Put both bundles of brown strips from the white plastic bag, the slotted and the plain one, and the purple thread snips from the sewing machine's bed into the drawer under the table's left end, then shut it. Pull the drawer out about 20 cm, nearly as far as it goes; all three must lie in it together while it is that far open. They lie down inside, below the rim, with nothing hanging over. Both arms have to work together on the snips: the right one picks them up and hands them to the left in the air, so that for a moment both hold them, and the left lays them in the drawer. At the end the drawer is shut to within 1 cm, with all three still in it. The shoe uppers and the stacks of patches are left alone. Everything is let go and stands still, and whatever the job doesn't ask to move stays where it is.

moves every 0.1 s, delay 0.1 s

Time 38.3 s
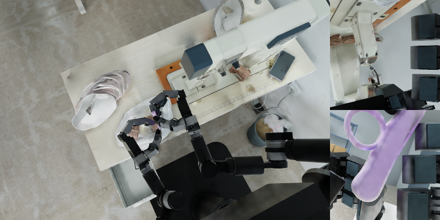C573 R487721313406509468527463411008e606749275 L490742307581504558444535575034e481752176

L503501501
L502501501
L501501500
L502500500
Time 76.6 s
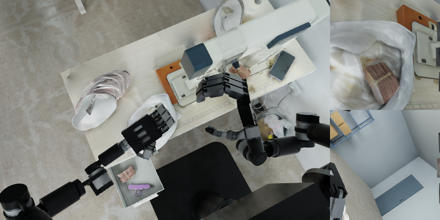C573 R530689303406530484523521405080e642759297 L490767308497595531530472591083e391709229

L505502503497500499519
L504503503497500499500
L503503503497500500500
L504502502498499500500
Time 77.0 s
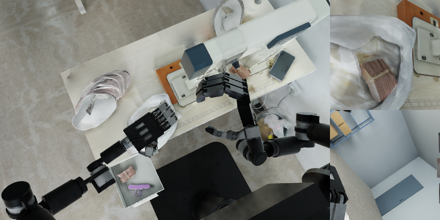C573 R530689303406530484523521405080e642759297 L492768310498596526530476592101e392709231

L504501502498499500500
L503501502
L503501502498500500500
L503501501
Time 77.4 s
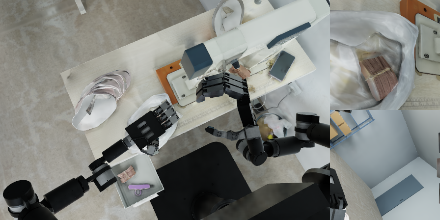C573 R530689303406530484523521405080e642759297 L493769310498597523529478593101e393710231

L502501502
L502501502499500500500
L502501501498500500509
L502501501498500500509
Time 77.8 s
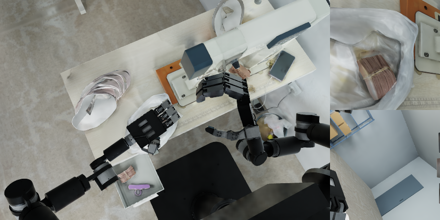C573 R530689303406530484523521405080e642759297 L494770311498598521529480594109e394710232

L502500501e501505498
L502500501e501505497
L501502501499500500500
L501501501
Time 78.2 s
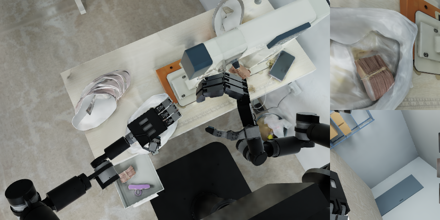C573 R530689303406530484523521405080e642759297 L495769312498598520529481594109e394711232

L502501501499500500500
L502501501
L502501502499499500500
L502501501
